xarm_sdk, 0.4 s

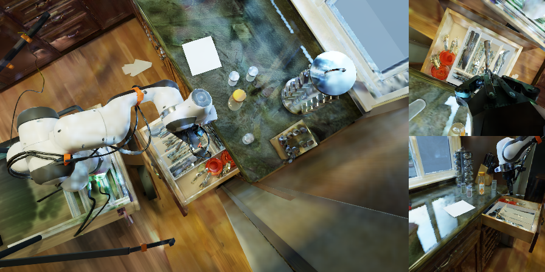R 481 -56 60, -26 -14 -96, -57 82 3, 7. Camera 498 -214 1247, 4 10 -99, 93 -37 0
arm.set_servo_cartesian([480.6, -55.7, 60.1, 178.0, -16.8, -144.9])
arm.set_gripper_position(66)

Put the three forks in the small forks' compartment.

arm.set_servo_cartesian([444.1, -41.0, 1.1, 179.9, -15.1, -159.6])
arm.set_gripper_position(0)
